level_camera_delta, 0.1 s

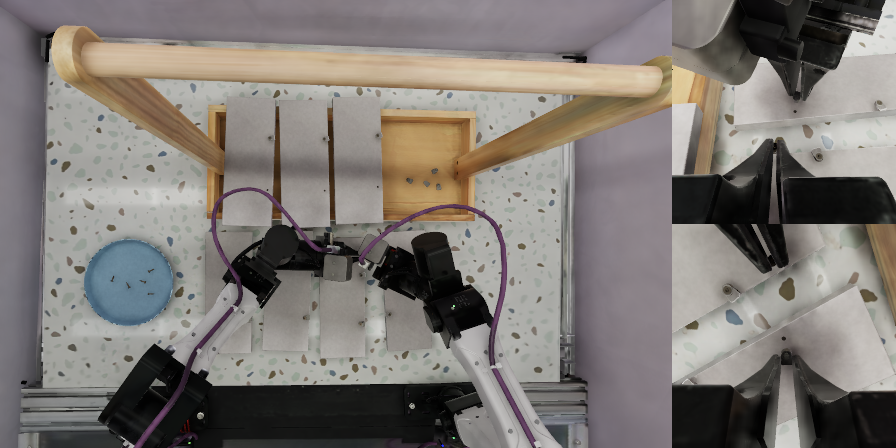R 168 852 -84, -41 89 20, 46 1 89, 9. L 92 830 -57, 98 19 -5, -4 -2 -100, 5. Camera 900, 5 100 1, 100 -5 0

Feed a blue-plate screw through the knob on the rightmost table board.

R502500500499490499494 L500500500500500500495
